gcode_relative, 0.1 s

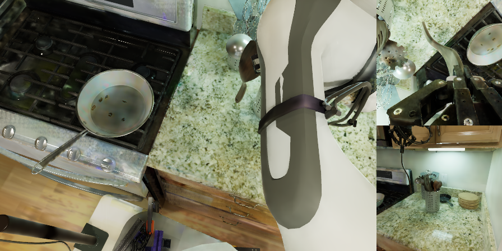R 443 1 453, 16 39 -91, -71 68 17, 6. Camera 43 -2 964, 39 16 -91, 39 -92 0

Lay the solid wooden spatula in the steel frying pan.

G91 G1 X-2.1 Y10.2 Z-4.2 A0.6 B-0.2 C1.4 S0.0
